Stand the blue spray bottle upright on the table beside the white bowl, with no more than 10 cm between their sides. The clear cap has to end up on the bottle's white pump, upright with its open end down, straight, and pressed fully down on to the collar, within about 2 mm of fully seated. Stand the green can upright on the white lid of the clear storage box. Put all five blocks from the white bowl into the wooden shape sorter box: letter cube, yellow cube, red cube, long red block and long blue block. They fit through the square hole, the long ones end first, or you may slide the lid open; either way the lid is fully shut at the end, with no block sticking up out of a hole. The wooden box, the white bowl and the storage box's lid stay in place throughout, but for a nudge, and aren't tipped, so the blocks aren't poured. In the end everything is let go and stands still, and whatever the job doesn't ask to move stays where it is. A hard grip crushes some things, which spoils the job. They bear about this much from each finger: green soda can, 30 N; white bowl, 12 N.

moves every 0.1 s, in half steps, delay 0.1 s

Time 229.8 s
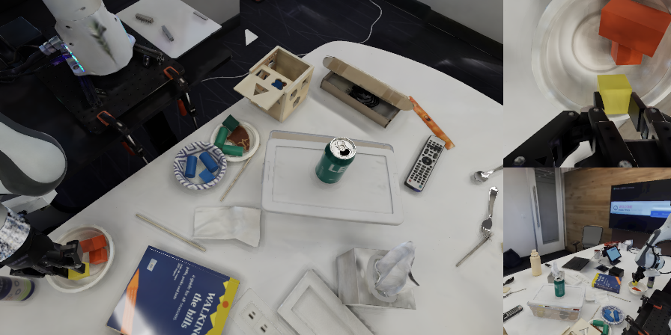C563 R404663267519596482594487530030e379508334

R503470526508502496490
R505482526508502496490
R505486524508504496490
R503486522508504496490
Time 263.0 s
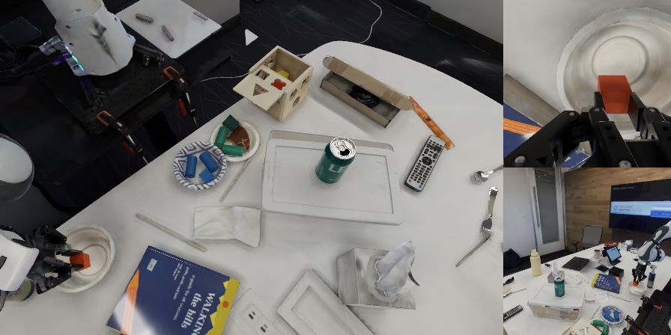C563 R405662273519598506460502592029e370509337

R503482526506500498490
R501486520
R500488510
R498492502
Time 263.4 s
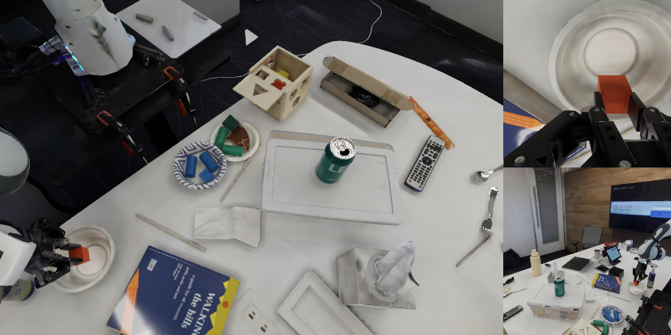C563 R405659276519598508460500592029e370506339

R498496498
hold
hold
hold
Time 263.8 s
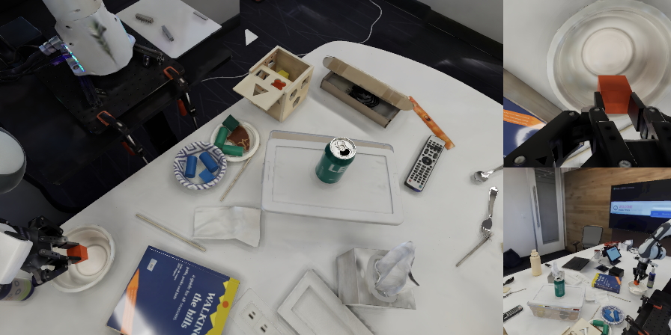C563 R405658276519598509460500592029e370505340

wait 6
R525498517500498500490
R552492537500496500490
R593484569500492502490
R622476588498490502490
R643466601496488504490
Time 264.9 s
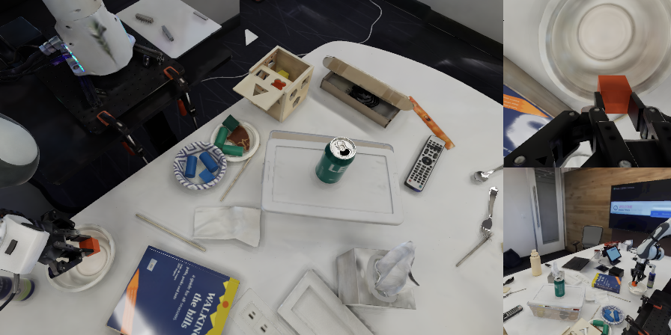C563 R410658280520597511457499590029e371504340

R649460607494488506490
R645458611494488506490
R641456613492488506490
R637456615492490506490
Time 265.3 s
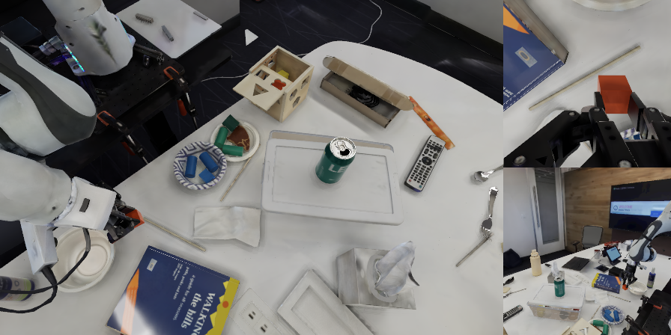C563 R437654298519597514448498586029e385497340

R632458617492490504490
R630458619492488504490
R628458620492488502490
R624458624492488502490
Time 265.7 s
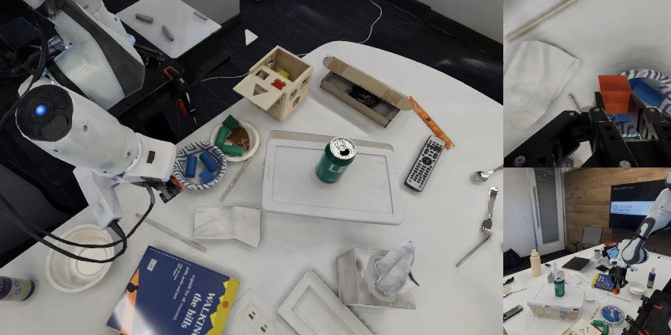C563 R456650315517597515442497582029e397492342

R622458626492490502490
R620458630492490500490
R620458632492490500490
R616458636492490500490
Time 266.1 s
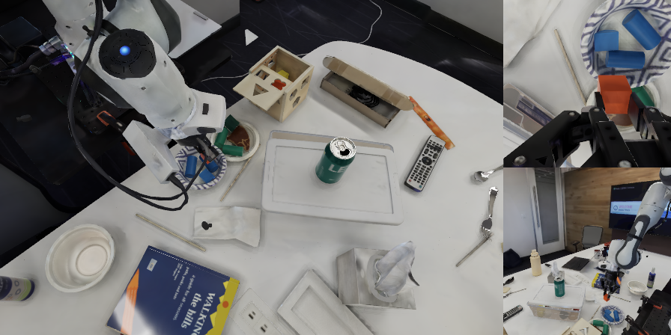C563 R477645338514598516434497575029e413487349

R613458638492490498490
R609458642492490498490
R607458645494490496490
R603458649494492496490
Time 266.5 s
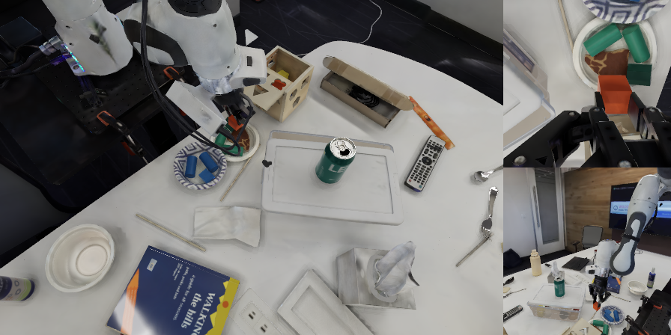C563 R494641360511598516428497569029e426483357

R601460651494492496490
R599460653496494496490
R599460653496498496490
R597464651
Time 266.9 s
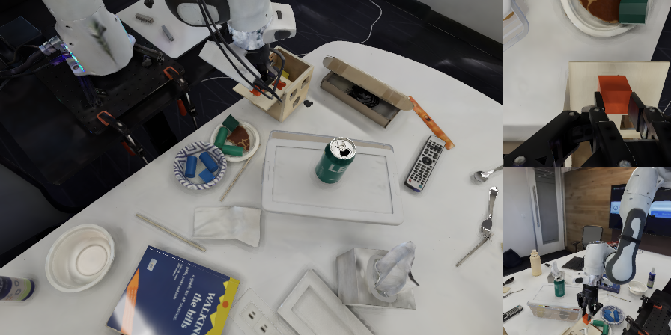C563 R507636385511598516423498563029e435481368

R591470647
R580482620496506500490
R574492594496506500490
R565510567498506500490
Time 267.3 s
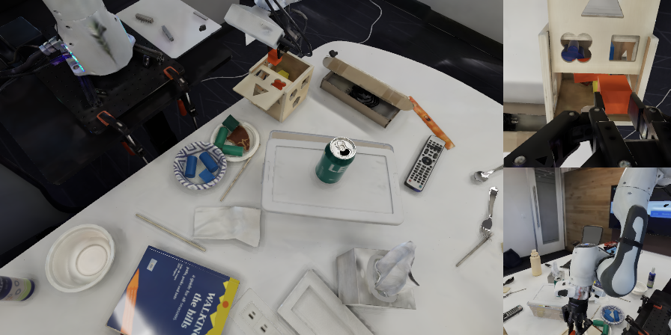C563 R518633406511598516421499562029e442481377

R561526553498506502490
R546544532500506502490
R535556516
R524560505
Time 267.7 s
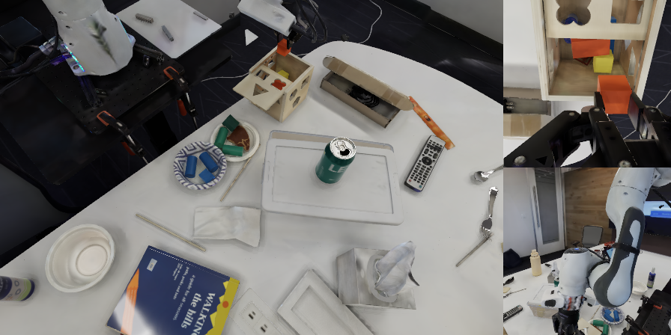C563 R525634416511598515422499563029e449484383

R520558499
R520554501
R522552505500504494490
R522552507500504494490
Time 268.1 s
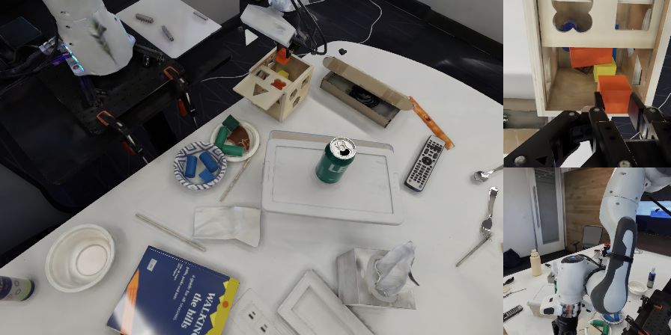C563 R525640416509599514422498563029e454488383

R520552507500504494490
R520554507502504494490
R520556507502504494490
R520560507502504494490
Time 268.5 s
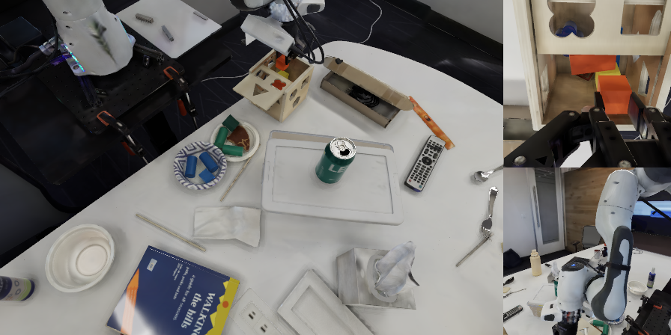C563 R526647416509599514422498563029e459492384

R518564507
R512550507
R508534506
R508518504500502496514
